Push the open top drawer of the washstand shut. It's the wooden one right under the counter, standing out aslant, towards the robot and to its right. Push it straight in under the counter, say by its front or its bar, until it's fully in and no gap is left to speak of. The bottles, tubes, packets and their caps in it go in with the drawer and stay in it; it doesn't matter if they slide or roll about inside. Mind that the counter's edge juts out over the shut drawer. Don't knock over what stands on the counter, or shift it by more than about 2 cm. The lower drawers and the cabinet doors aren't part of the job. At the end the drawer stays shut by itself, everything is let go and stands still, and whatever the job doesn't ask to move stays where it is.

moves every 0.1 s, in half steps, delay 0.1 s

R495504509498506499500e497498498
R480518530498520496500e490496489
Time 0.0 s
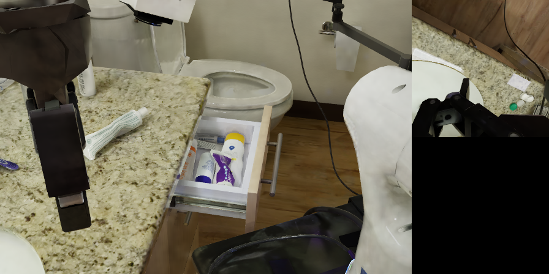C537 R472577327506598483530482406088e585507369

R457540565493544491500e477490480
R434566612491572488500e461484468
R419594661487600483500e443480459
R423618707483624478500e426478459
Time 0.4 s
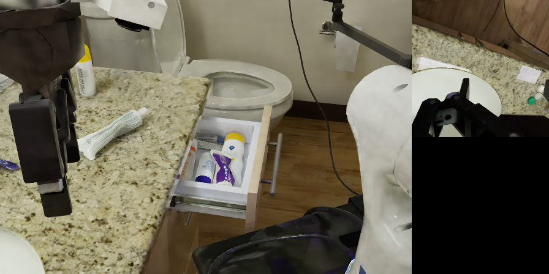C537 R467582337506598480508479402088e582506367

R440638750482644476500e410480468
R464602685486608480500e429486479
R490612707486618480500e422488491
R524622736485636478500e418494505
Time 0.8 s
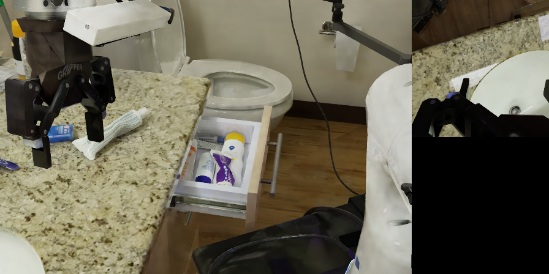C537 R459600372501596471448476418088e572504363

R525594684489610484500e440496507
R570616724488626481500e434500522
R618632745487644479500e432504537
R598602685490614482500e450504531
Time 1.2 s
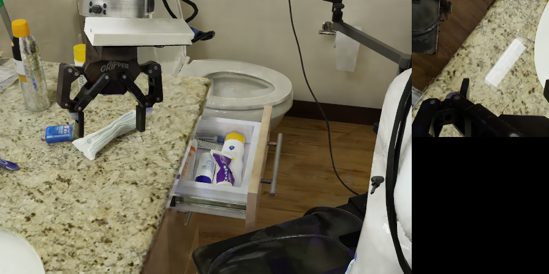C537 R466617405492594468408480466088e562503364

R652618700489624480500e448508546
R693624694491638476500e451514560
R649594641494608483500e467512545
R693602634493614480500e471516557
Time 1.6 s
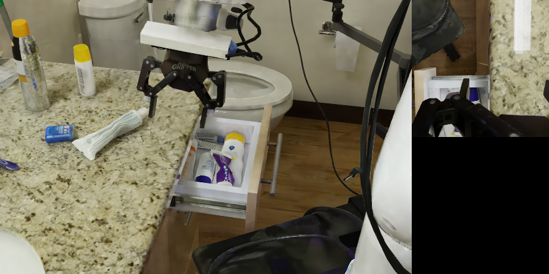C537 R491635437483595473405491529088e555504371

R717600613492618479500e480518562
R744602601494626475500e486522568
R682576565496590484500e493516552
R666564541496580484500e498516547
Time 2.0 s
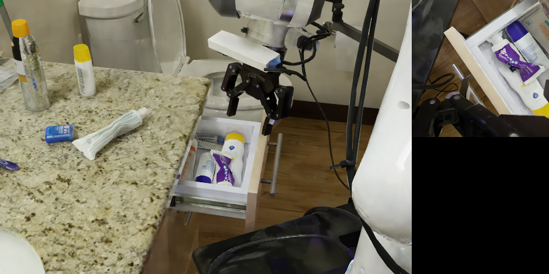C537 R525650454481596480436503576088e552507380

R628548524498568487500e501514538
R595536516499556490500e501510526
R558522508500536496500e503506515
R526510503501520498500
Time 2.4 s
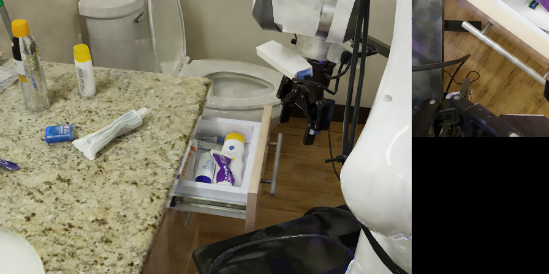C537 R546658458482597484463508592088e551509386

R503502502502512501500
R496500502502508501500
R495500501502506501500
R495500501502506501500
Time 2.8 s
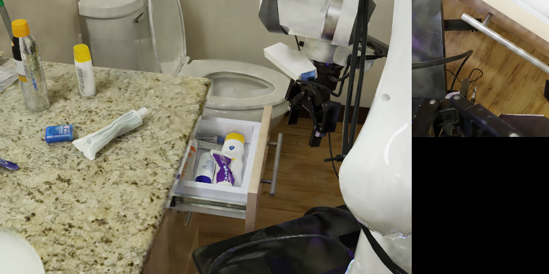C537 R548658459482597484467509594088e551509387

R495500501
R496500500
hold
hold
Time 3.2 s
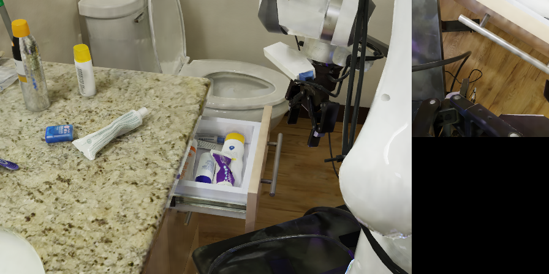C537 R548659459482597485469509595088e551509387

hold
hold
hold
R502520501502500501460
R504542500502500501460
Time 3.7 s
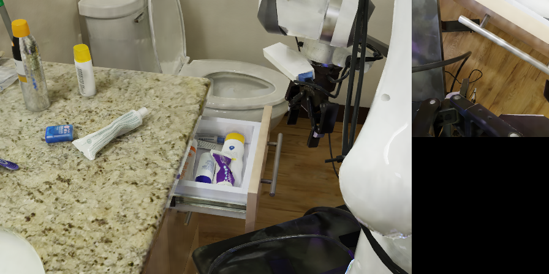C537 R547659459482597486470508595088e551509387

R507572500500498500460
R514596499498494499460
R517588503498494496460
R507584509498492496460
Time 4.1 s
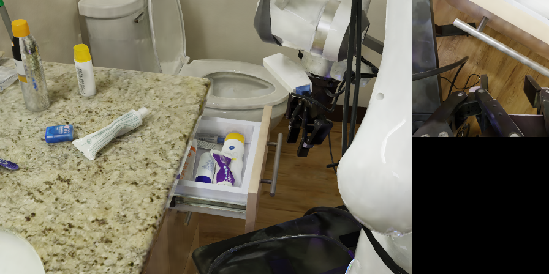C537 R547666458479597487472507596041e548512391

R492576518498494496466
R471554525499494497483
R462536526500494500492
R447522527502494508500
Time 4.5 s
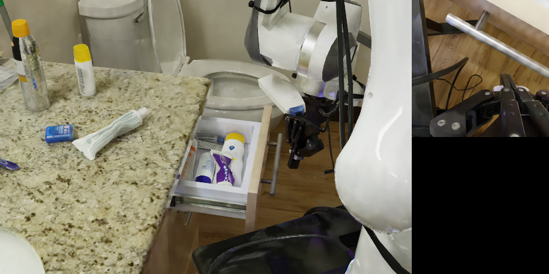C537 R545676458481597486471508595001e542517399

R435512527505498519500
R423510529506500529500
R409508533508500535500
R427508529506498529500
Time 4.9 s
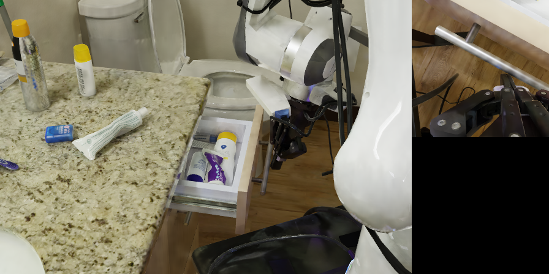C537 R535677460473596489473504596001e541519401

R421508528505498531500
R416508529505498535500
R428508525505498531500
R419508527506498534500
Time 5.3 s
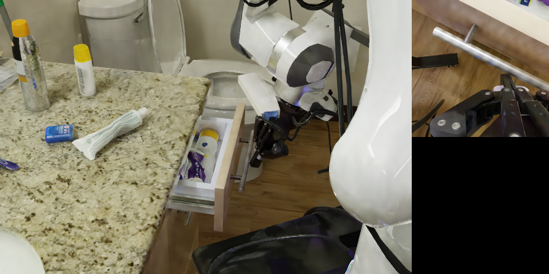C537 R524678462459591493475496597001e542521404

R411508529507500536500
R420506525506498534500
R404502530507498536500
R394498531507496536500
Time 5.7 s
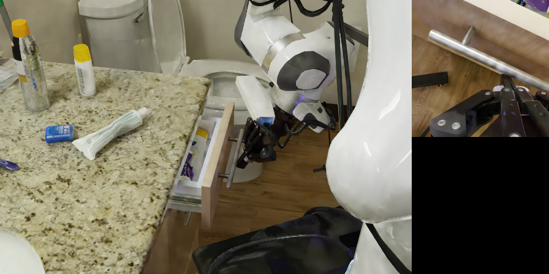C537 R517680464448586497479491597000e543523407

R389492532508496537500
R404490530505496531500
R412488527505496526500
R425488526506496525500
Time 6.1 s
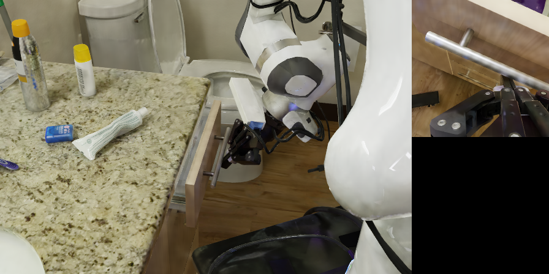C537 R508681466439579499482487598001e543526410

R436488523507496523500
R448490521507496520500
R461496519507496516500
R469502517505496512500
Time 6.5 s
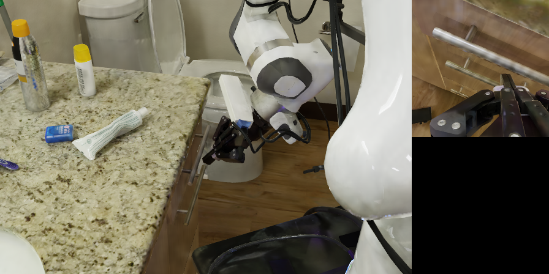C537 R499679467433574501484484597001e542527411

R473506514504496509500
R473506514503496506500
R475506515503496506500
R480506514504496505500
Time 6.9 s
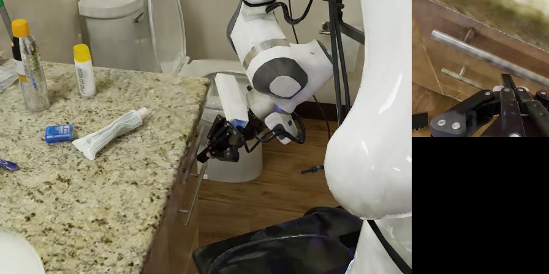C537 R496679468431572501484483597001e541528412

R484506511504496505500
R487506511504496505500
R487504511504496505500
R487504511504496505500
R487504511504496505500
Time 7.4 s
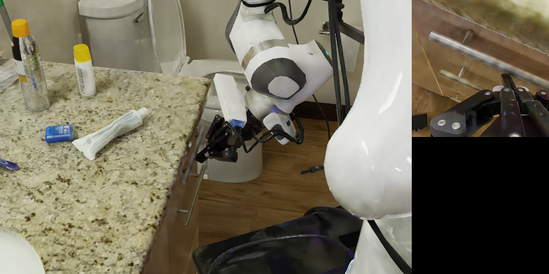C537 R496679468431572501484483597001e541528412

R487504511502496504500
R489502507
R490500506
R494496503
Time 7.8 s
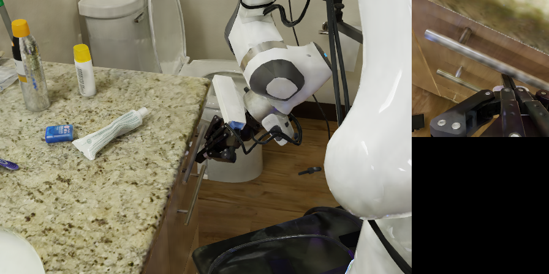C537 R495680469430572501483482597001e541529413

R496494500
R497492501
R516488496501500503522
R537484492501500503522
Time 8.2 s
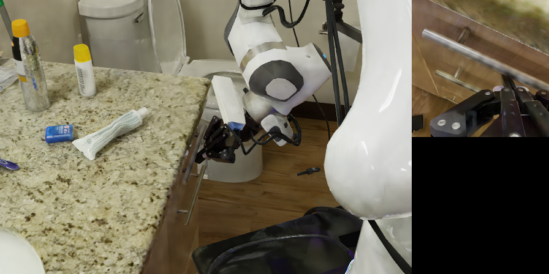C537 R494680470430571501483482597001e541530413

R561464487499500502540
R582442483500500500540
R594412474499498497540
R598388463499498497540
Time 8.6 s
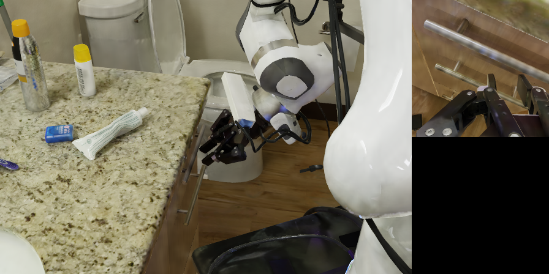C537 R500678471428570502484480597039e543528412

R574406460498498496540
R552436459496500495530
R531470458494500494517
R522496459491498492500
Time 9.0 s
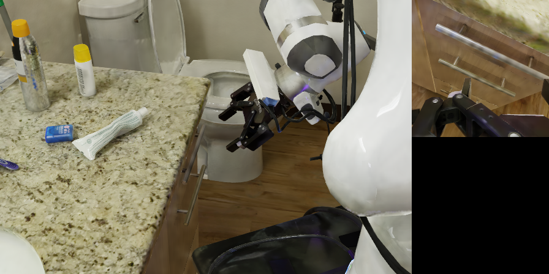C537 R508665471427568504484477596087e549520405

R521506464491498492500
R521508468491498492500
R519504476492498493500
R515500486496500495500
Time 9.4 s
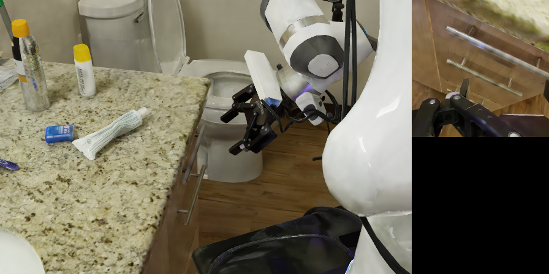C537 R509665468428569501483480597089e550519404

R510496494
R505494499
R502496501
hold
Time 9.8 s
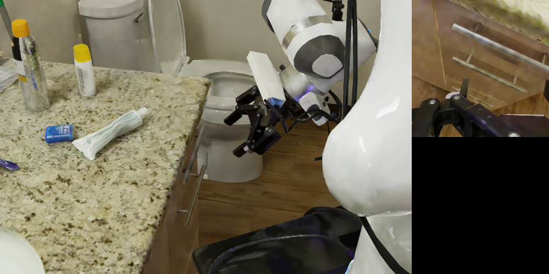C537 R511665466429570501483482597089e550518403

hold
hold
R498504499
hold
hold
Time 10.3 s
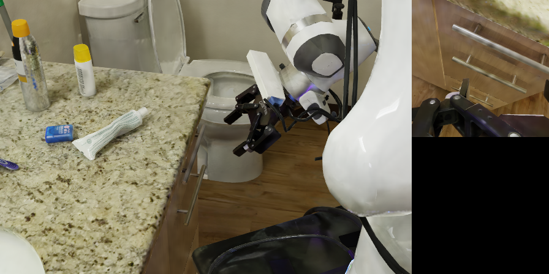C537 R511664466429571501483482597089e550518402

hold
hold
hold
hold
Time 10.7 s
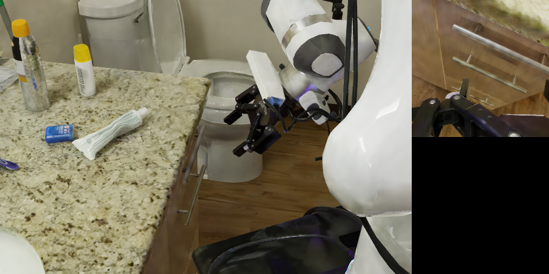C537 R511664466429571501483482597089e550518402

hold
hold
hold
hold
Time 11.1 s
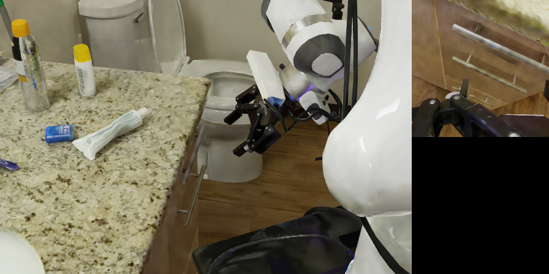C537 R511664466429571501483482597089e550518402

hold
hold
hold
hold
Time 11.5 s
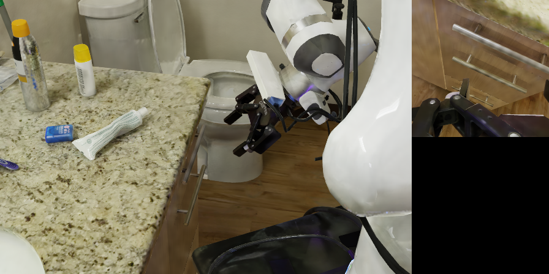C537 R511664466429571501483482597089e550518402

done
